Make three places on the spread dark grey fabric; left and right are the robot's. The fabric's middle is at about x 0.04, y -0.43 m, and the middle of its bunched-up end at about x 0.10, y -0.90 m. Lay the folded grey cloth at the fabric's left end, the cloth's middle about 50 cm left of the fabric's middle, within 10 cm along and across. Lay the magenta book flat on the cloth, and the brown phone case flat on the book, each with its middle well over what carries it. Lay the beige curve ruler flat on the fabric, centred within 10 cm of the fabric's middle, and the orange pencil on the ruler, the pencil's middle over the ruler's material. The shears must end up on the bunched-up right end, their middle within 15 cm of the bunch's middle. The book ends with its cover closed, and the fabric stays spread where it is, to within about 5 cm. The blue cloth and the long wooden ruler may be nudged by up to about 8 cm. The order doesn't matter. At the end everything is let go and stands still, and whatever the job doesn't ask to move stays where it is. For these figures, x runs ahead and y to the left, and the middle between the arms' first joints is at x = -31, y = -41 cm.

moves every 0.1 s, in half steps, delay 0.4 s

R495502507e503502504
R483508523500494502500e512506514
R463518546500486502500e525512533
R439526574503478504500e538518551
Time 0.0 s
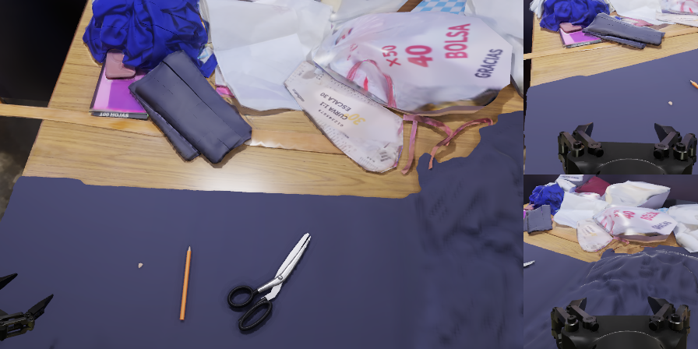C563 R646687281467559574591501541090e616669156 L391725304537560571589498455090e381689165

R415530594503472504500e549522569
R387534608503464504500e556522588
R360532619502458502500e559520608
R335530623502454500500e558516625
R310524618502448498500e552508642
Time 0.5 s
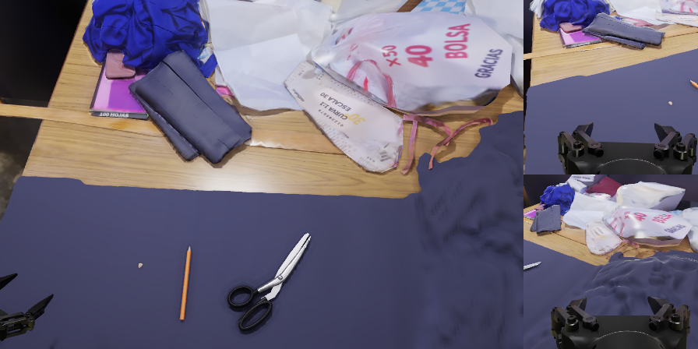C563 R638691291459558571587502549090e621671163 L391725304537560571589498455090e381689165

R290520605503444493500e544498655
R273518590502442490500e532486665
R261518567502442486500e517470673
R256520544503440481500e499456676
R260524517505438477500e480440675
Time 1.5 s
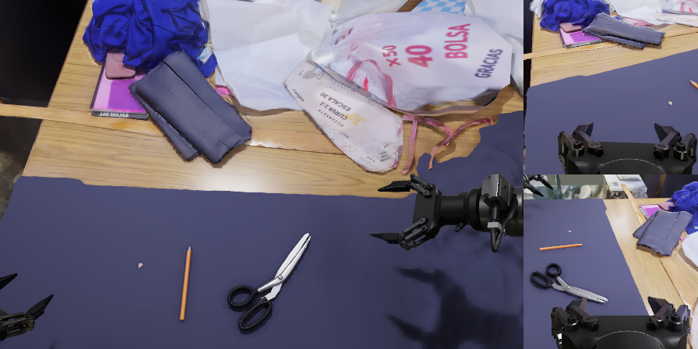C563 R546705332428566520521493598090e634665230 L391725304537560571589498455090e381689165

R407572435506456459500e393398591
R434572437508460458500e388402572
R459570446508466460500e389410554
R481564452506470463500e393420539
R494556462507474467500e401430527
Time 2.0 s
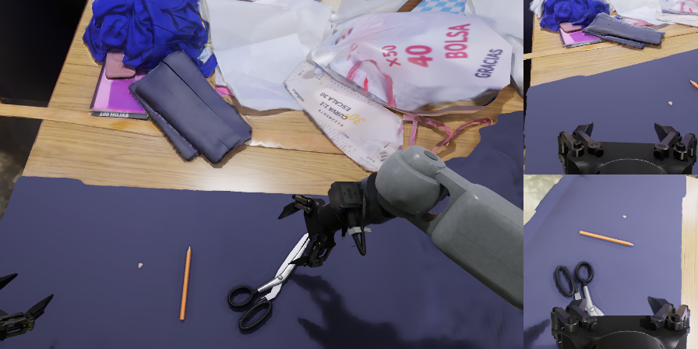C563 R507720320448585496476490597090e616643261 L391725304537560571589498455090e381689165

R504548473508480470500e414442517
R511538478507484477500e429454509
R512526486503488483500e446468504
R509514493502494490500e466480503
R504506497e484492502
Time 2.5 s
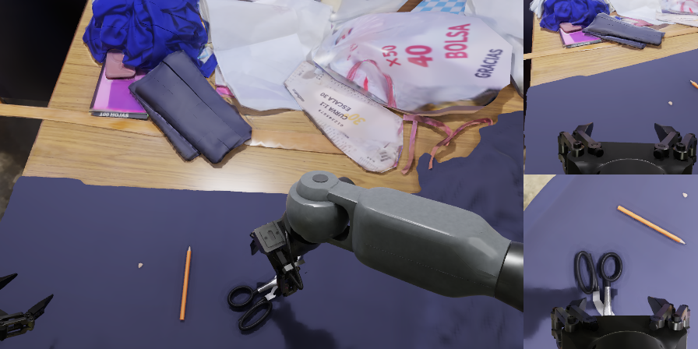C563 R500735309478597491450496587090e592624273 L391725304537560571589498455090e381689165

hold
hold
hold
hold
R500504498500500500470
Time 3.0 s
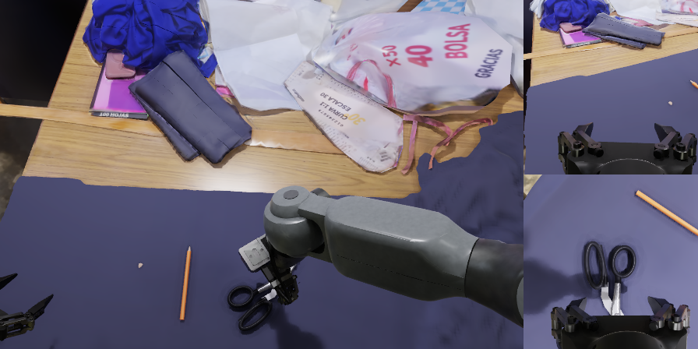C563 R502740307488599493445499583090e582618274 L391725304537560571589498455090e381689165

R499510496500500500470
R499512496498502498478
R501512494498502498494
R499510496
R499510496
R499514496
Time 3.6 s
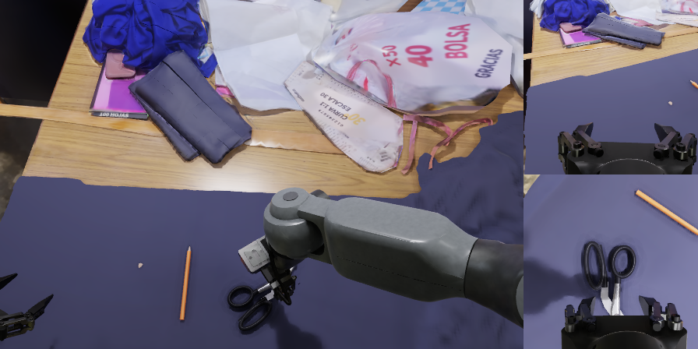C563 R502741306489599493445500583061e582618274 L391725304537560571589498455090e381689165

R501512496
R501512496
R501512496
R501514496500502500500
R499512496
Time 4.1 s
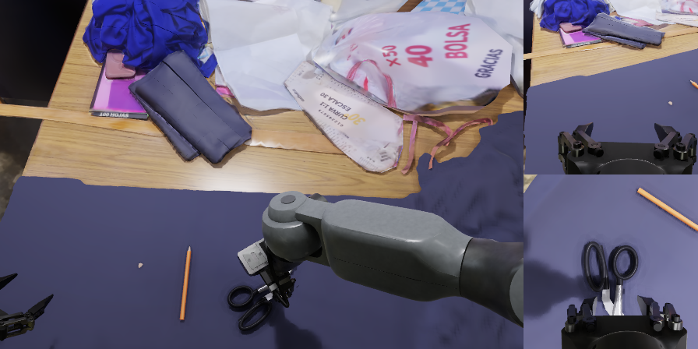C563 R501743306489599493445500584061e581619275 L391725304537560571589498455090e381689165

R499510496
R500512498
R502514498
R502512498
R500512498
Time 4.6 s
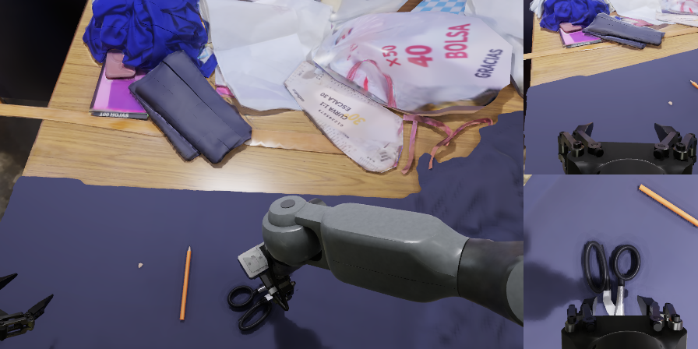C563 R501746306489599493446499584061e581620276 L391725304537560571589498455090e381689165

R500512500
R502514500
R502512500
R500512498
R500512498
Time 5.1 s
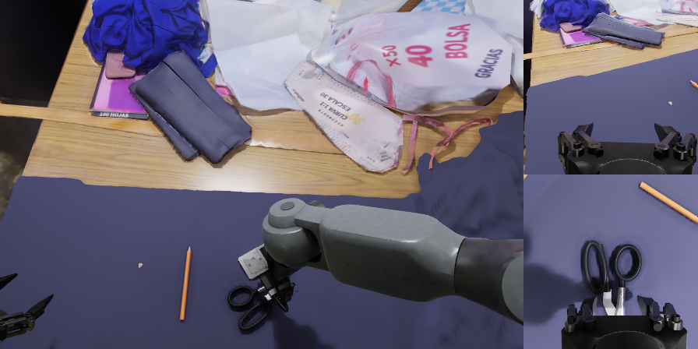C563 R501748305488599493446500584061e581621277 L391725304537560571589498455090e381689165

R500514498
R500512500
R500512500
R500500500
hold
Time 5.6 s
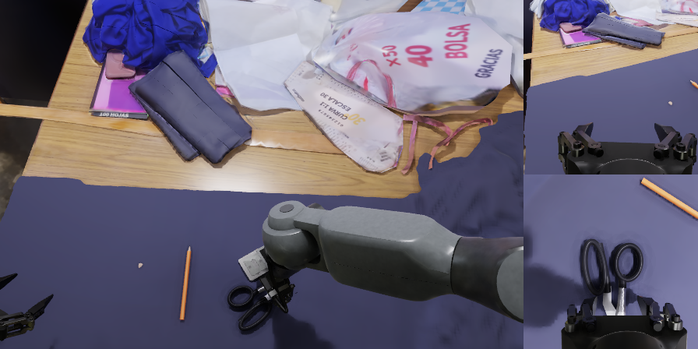C563 R501750305488599493446500584061e581622278 L391725304537560571589498455090e381689165

hold
R500498500
R500496500
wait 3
R500496502500500500460
R500494502502502502460
R498496502502502502460
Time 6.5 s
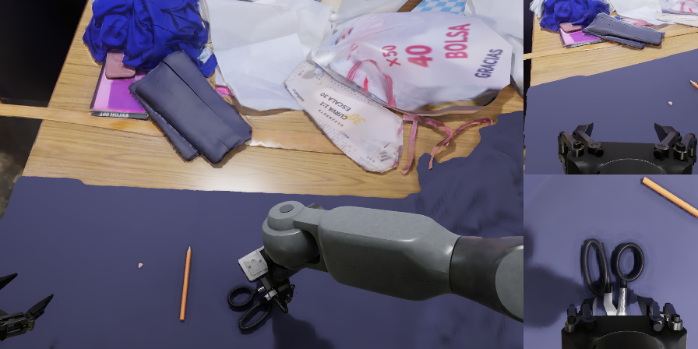C563 R502751305489599493446500584061e581623278 L391725304537560571589498455090e381689165

R500498500500500500469
R500498500500500500470
R498498500500500500470
R502470502500500500470
R507442503
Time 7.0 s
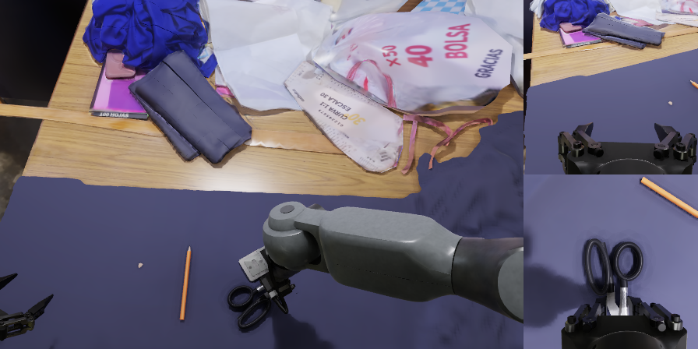C563 R502750305489599494447499585031e581622277 L391725304537560571589498455090e381689165

R514426510
R523426515
R516454512
R505480509
hold
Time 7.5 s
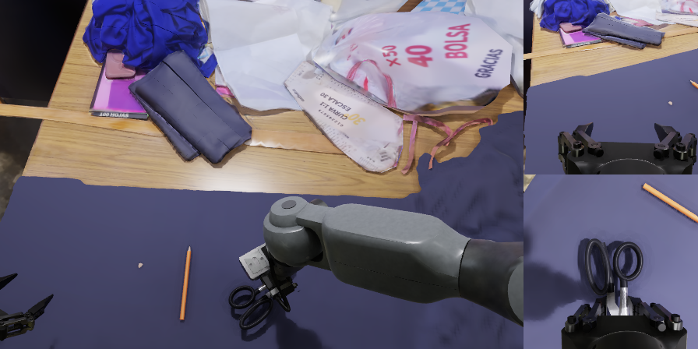C563 R503744305489599492446501584031e582619275 L391725304537560571589498455090e381689165

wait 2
R537490502500504502490
R574480505
R615472511500510500490
R633466512500512500490
R642462513500514502490
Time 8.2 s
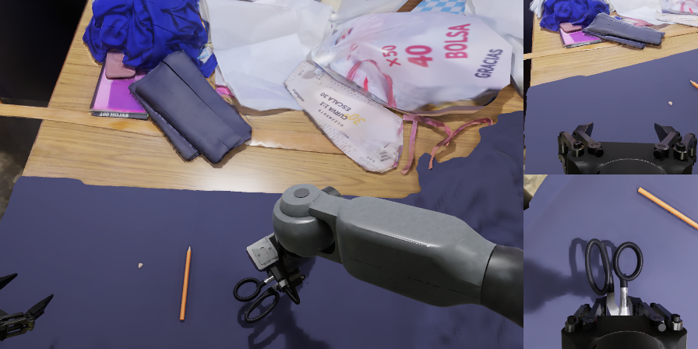C563 R506736306489599493446500584031e587616268 L391725304537560571589498455090e381689165

R640462513502514502490
R640466513502512502490
R640466513500512502490
R640472515500514502490e549518422
R640478517502514502490e537512427
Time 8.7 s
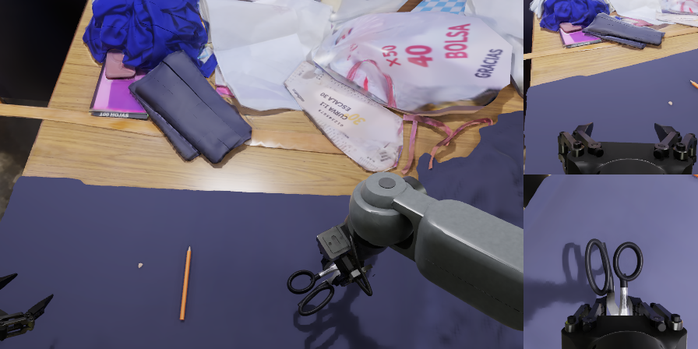C563 R539728308489599494453500588031e606617250 L391725304537560571589498455090e381689165

R646486516502514502490
R646492514502514502490
R644502514502514502490e518510459
R642506513500514502490e504498473
R649508511500514498490
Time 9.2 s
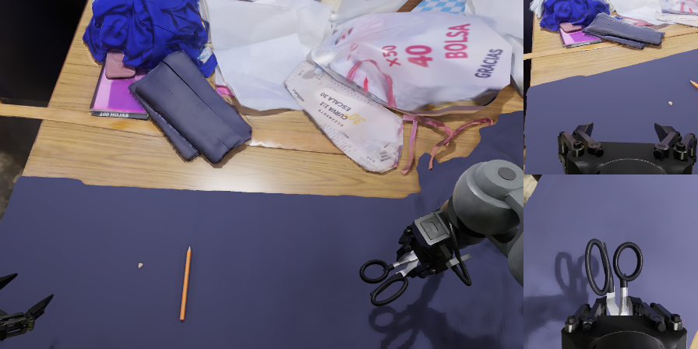C563 R574722311488599494460500592031e618622233 L391725304537560571589498455090e381689165

R648512514502512498490
R646518512500512500490e499502508
R645520510500514502490e491494524
R628524505498512498490
R602530505500510498490
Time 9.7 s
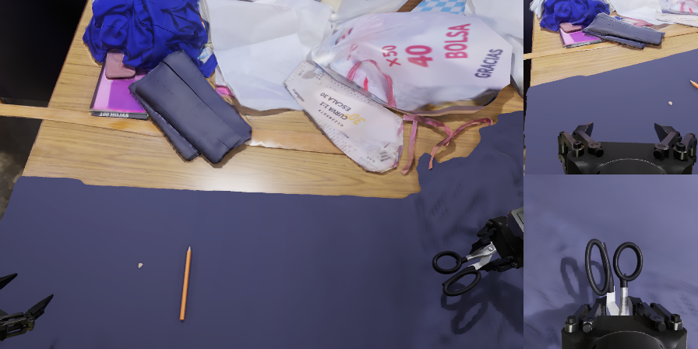C563 R606723313487599496467499594031e623626227 L391725304537560571589498455090e381689165

R555538502
R528542498e501508518
R506526497e496498513
R505510495
hold
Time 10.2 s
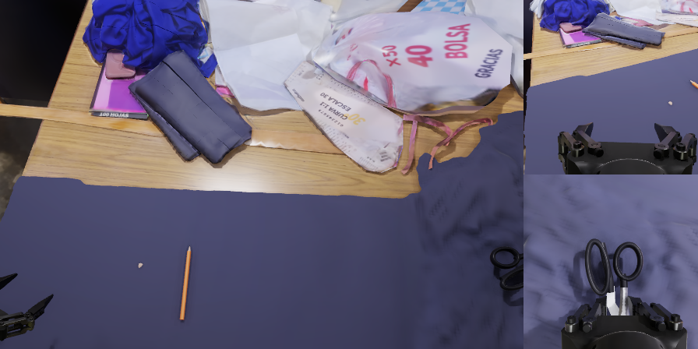C563 R636730315487599498475499597031e623628230 L391725304537560571589498455090e381689165

hold
hold
R500500502498500498540
R500500502498500498540
R500500500500500500540
R502502498500500500535
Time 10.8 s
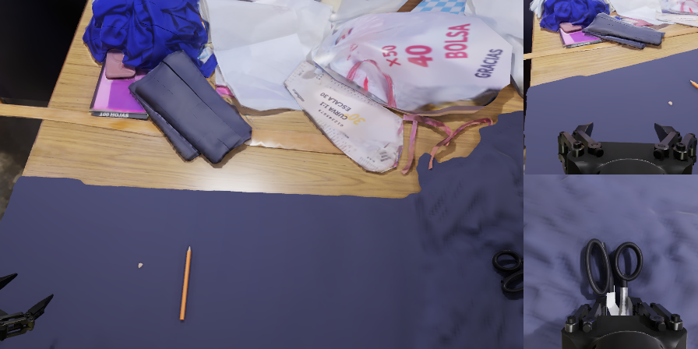C563 R637733315486599498475499597031e624629232 L391725304537560571589498455090e381689165

R502502498500500500521
R500502498500500500511
hold
hold
hold
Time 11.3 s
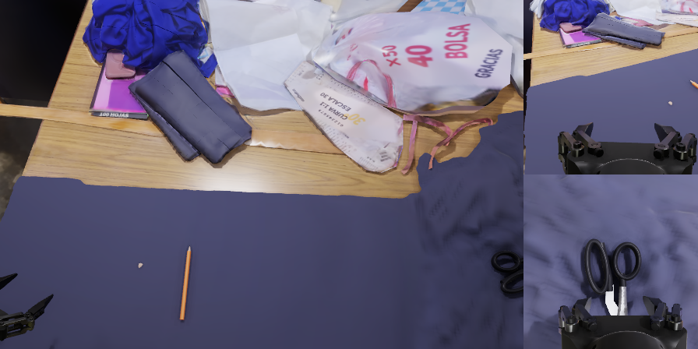C563 R637733315487599498475499597082e623629232 L391725304537560571589498455090e381689165

hold
R498468500
R498438502
R473422533516504500500
R445424561530506499500
R411442578540506500500
R398460587545508501500
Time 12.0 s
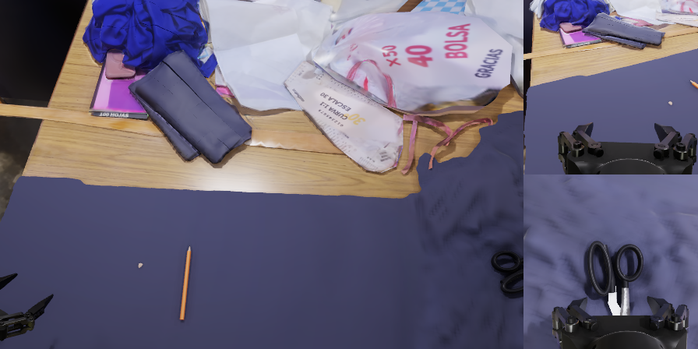C563 R637730314486599497475500597088e623628231 L391725304537560571589498455090e381689165

R388476586547508503500
R387482584549510503500
R385496580549508501500
R383508581547508501500e526542496
R380524577545508503500e526548522
